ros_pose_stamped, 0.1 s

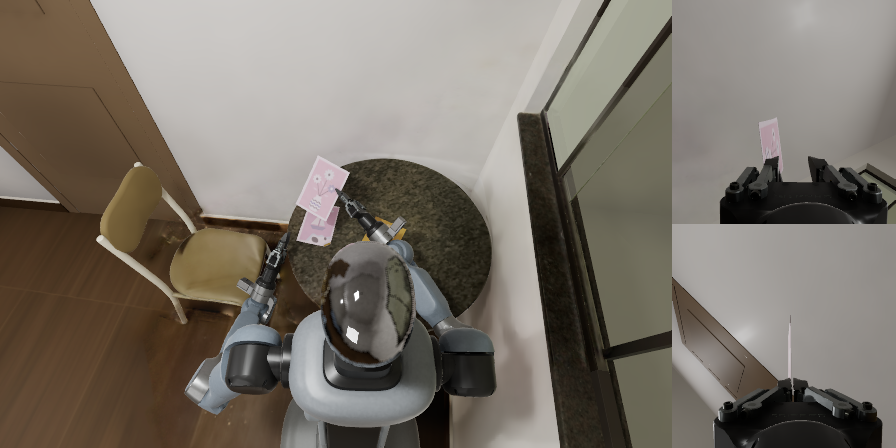R 609 56 230, 68 69 25, 60 -34 -73, 2. L 489 227 134, 69 -40 60, -59 17 79, 33. Camera -180 35 1252, 54 2 -84, 2 -100 -1
right_pose: {position: {x: 0.6088, y: 0.0562, z: 0.2302}, orientation: {x: -0.613, y: 0.019, z: -0.540, w: 0.576}}
right_gripper: {position: 0.0025}
left_pose: {position: {x: 0.4885, y: 0.2272, z: 0.1341}, orientation: {x: 0.403, y: 0.194, z: 0.503, w: 0.740}}
left_gripper: {position: 0.0326}

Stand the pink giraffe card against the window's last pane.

right_pose: {position: {x: 0.6626, y: -0.0019, z: 0.2726}, orientation: {x: -0.620, y: -0.004, z: -0.613, w: 0.490}}
right_gripper: {position: 0.0000}
left_pose: {position: {x: 0.4885, y: 0.2272, z: 0.1343}, orientation: {x: 0.404, y: 0.193, z: 0.503, w: 0.739}}
left_gripper: {position: 0.0334}
